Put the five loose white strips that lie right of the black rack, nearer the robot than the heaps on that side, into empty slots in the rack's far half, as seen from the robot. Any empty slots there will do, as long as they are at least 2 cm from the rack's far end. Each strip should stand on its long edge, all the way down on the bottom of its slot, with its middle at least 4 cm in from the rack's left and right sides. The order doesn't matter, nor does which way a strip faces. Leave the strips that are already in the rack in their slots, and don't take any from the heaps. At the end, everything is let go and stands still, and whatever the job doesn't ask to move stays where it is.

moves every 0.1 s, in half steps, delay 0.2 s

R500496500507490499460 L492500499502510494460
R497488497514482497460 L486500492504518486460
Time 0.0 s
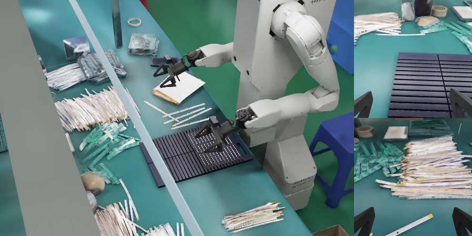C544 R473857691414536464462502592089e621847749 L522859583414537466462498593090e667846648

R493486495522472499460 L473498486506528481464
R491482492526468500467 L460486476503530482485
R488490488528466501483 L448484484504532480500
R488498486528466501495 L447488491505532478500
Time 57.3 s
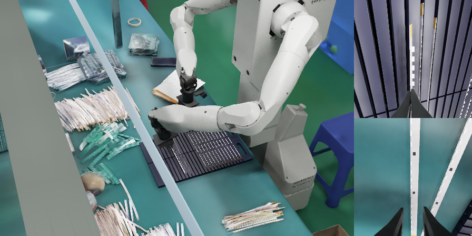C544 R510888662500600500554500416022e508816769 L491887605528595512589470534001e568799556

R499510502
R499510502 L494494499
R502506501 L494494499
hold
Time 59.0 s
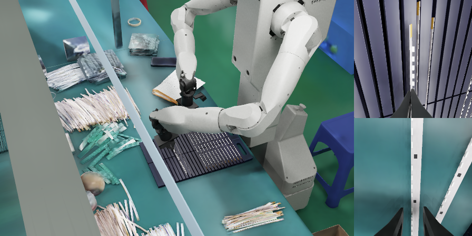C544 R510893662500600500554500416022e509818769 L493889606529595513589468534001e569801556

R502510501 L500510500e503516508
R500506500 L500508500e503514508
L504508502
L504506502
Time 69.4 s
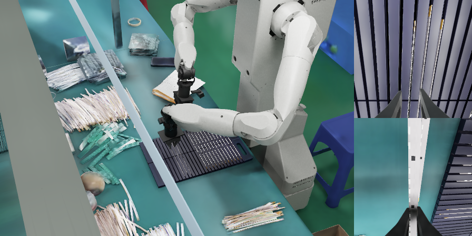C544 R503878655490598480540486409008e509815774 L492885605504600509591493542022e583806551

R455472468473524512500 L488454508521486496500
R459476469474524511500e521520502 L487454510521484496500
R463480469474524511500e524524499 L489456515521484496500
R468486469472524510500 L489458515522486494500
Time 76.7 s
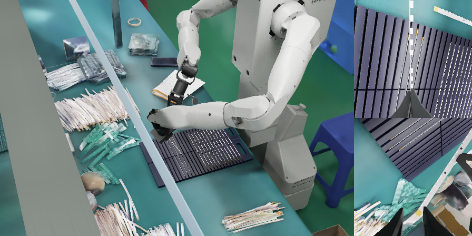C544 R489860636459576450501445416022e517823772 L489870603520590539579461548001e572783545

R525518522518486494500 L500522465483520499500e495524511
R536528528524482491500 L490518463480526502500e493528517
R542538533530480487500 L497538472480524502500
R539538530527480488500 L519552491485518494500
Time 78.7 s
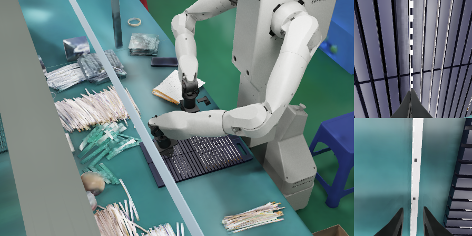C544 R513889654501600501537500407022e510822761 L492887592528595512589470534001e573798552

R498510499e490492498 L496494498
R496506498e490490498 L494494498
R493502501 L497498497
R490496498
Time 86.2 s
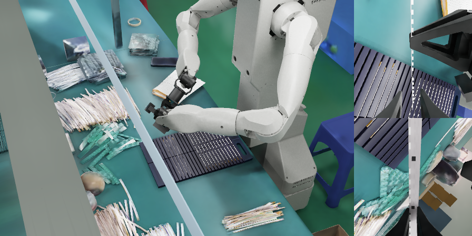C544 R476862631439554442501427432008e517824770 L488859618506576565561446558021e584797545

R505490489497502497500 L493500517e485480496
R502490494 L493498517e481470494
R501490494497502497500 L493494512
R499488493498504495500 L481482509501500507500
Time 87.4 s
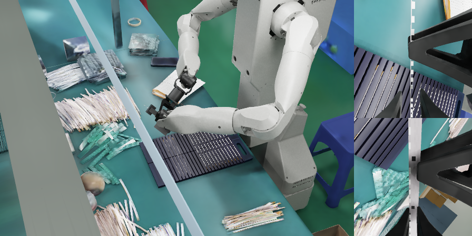C544 R476859628439554442495425434008e518827767 L488863620505575565561446558022e581792544

hold
hold
hold
hold
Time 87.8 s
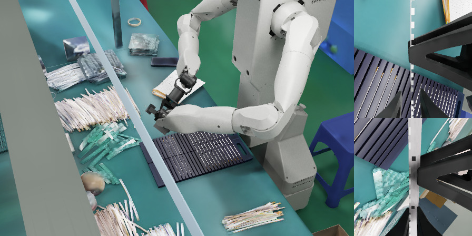C544 R477859628439554442495425434008e518827767 L487863621505575566562446557022e580792545

L498498499500500500479
L498498499500500500479
L500498500500500500492
hold
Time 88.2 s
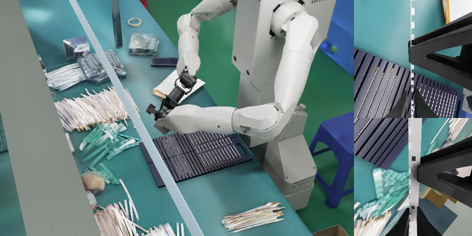C544 R477859628439554442495425434008e518827767 L487863621505575566562446557005e580792545

hold
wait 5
R500500500498500499515
R500500500500500500515
R501498503499500502512
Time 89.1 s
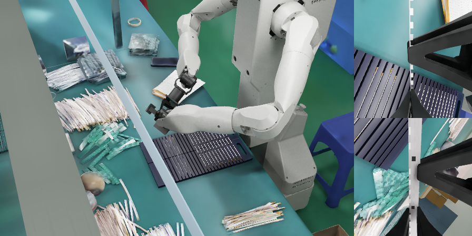C544 R477859628439554442495425434008e518827767 L487863621505575566562446557001e580792544

R503496503 Le493482495
R512490514 L501508487491508501500e480470496
R518484525 L499510471484518502500
R521482548 L495514456478524501500
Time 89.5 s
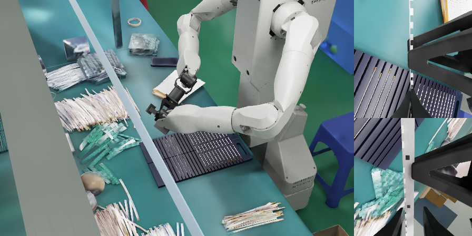C544 R477858627439554442495424435023e518827767 L488863621506575566561445557001e580791544

R521486568 L496518448476528501500
R512496553 L493512465484518502500
R507502555 L494512467488516502500e491506507
R508500562 L499522456487520501500e494514508
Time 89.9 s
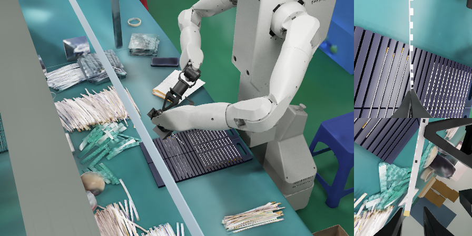C544 R481855636439553442496424435023e520823776 L489868612516584552571454553001e574784544

R510496567 L506538450483518499500
R505510580 L520550454483518495500
R505510580 L512542453482522497500e491514511
R504506571 L497526457484520502500e494522513
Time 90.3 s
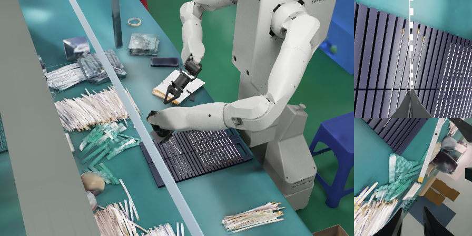C544 R483854647438553441496424435023e522818787 L489872602521589540577460549001e572783546

R500510565 L493530465486520503500
R499508552 L513546469485520496500
R502506540 L512544472484520497500e493526517
R502506525e516490520 L502518490492512499500e503534512
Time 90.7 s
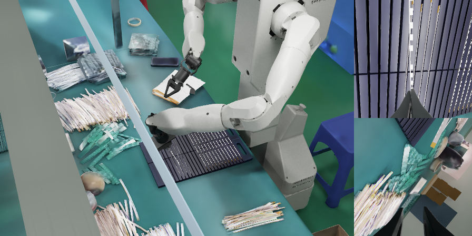C544 R483855660438553442496424435023e526810798 L489877593525593525584466541001e570785547

R501504518 L500520500496508500500
R504506515 L517536496493510495500
R505506513 L514536497493510497500
R502506512 L507522503496506498500e507536514
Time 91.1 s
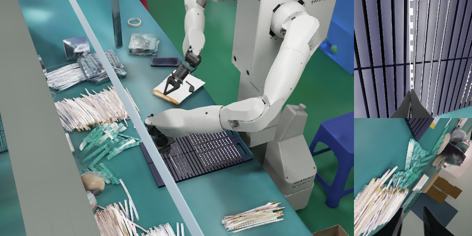C544 R483855664437553443495424435023e528808802 L488880590527595517587469537001e569788549

R502504505 L502516505e512542514
L508524506
L518536503
L513526506
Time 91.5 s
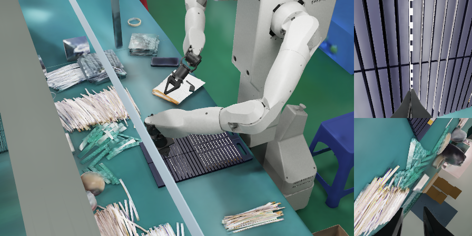C544 R483855666438553442496424435023e528807803 L488883589527596512589471534001e570793551

L506516507e504524511
L504514506e506524511
L508516506
L515520506
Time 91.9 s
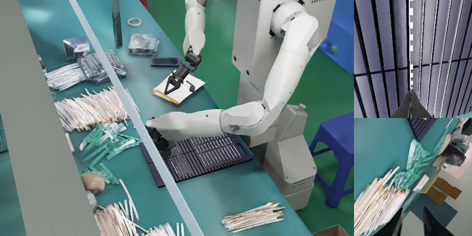C544 R483855666438553442496424435023e529807803 L489886588527595511589470535001e570796552

L510512507
L505506504
L504506506
L504506506
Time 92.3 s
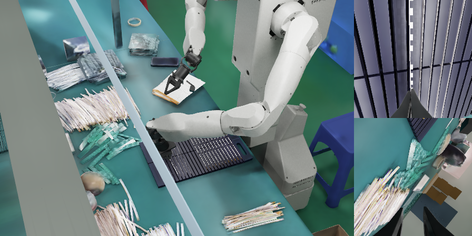C544 R483855666438553442496424435023e529807803 L490888588528595512589470535001e571797553

L503504503
L504504502
L504504502
hold
hold
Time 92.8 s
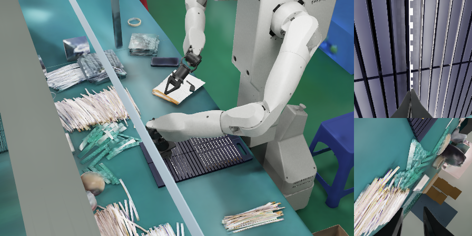C544 R483855666438553442496424435023e529807803 L490888589528595512589469534001e571798553

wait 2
L502504501
L506508501500502500500
L506510502
L504510502
L500510500
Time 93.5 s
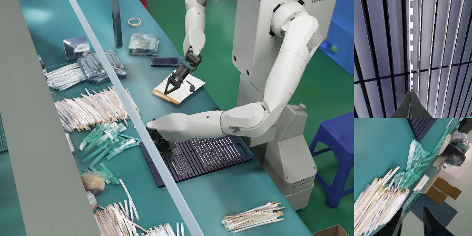C544 R483855666438553442496424435023e529807803 L491889589529595512589469533001e571798553

L498508499
L498508499
L500506500e505512504
L500506500
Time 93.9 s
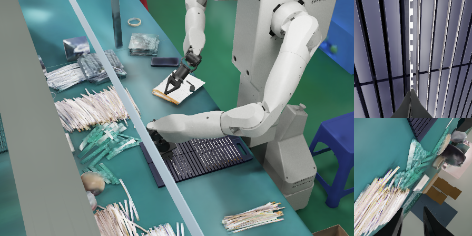C544 R483855666438553442496424435023e529807803 L491890589530595512589468533001e571799554

L502508501
L500506500
L500506500
L500506500
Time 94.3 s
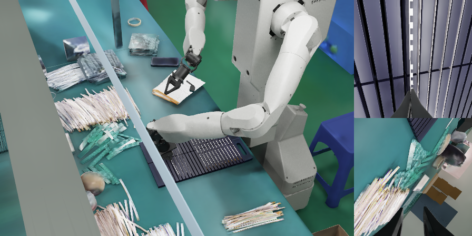C544 R483855666438553442496424435023e529807803 L491890589530595512589468533001e571800554

L500506500
L496504498
L493502497
L489502495
L486504496
L483504495
L481502494
L481504494496502509500
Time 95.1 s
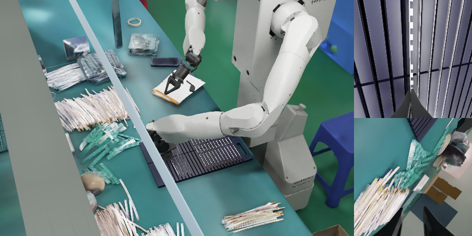C544 R483855666438553442496424435023e529807803 L491890589531594514588466533001e571800555

L483506495494502515500
L487508494490502524500
L492510494487502529500
L505510498487500529500
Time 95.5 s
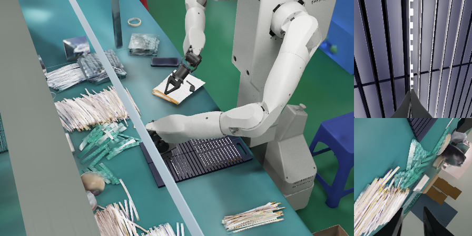C544 R483855666438553442496424435023e529807803 L490890589529595513589469533001e572800554

L506508496487500531500
L508506497488500528500
L511506496491500522500
L511504496495500511500
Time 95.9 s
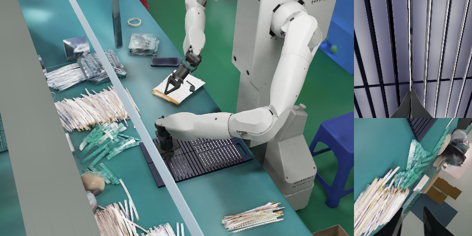C544 R483855666438553442496424435023e529807803 L489892590508600504593491534001e579801550

L507504494e518512499
L507502494e510510502
L506504496
L504502495
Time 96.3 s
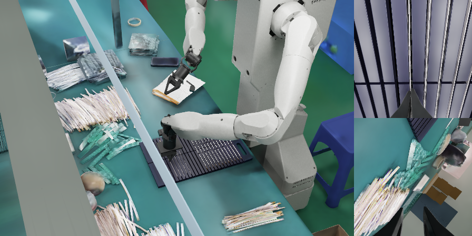C544 R483855666438553442496424435023e529807803 L489892590500600501594500534001e584803549

L503502497
L503502497
L503502497
L503502497
L503502497
L503502497
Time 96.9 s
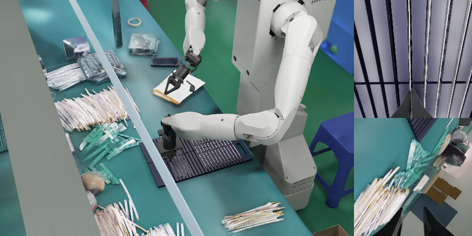C544 R483855666438553442496424435023e529807803 L489892590500600501594500534001e584803549

L503502497
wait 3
L499500497500500500514
L497500497500500500514
L497500497500500500511
L492500494
L492488494
L491478496
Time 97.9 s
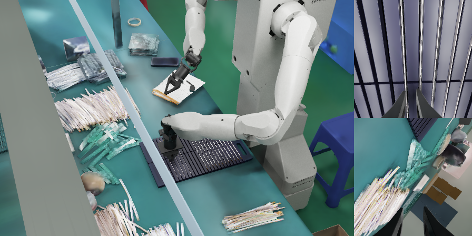C544 R483855666438553442496424435023e529807803 L491892590502600502594497534013e584803549

L491430496498498504517
L488386497498498504517
L478376499499500506510
L463386495500500511500
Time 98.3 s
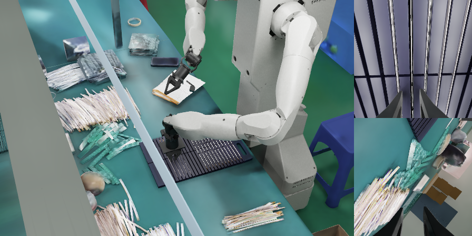C544 R483855666438553442496424435023e529807803 L494888590505600501594495535024e586801547

L473434502501502507500e497484492
L486470503e500500500
L495496511
L499502513
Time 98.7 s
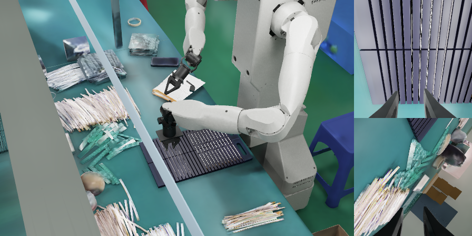C544 R483855666438553442496424435023e529807803 L490870588500600500594500535030e586794543

L492492509
L485486509
L489488506
L493494506
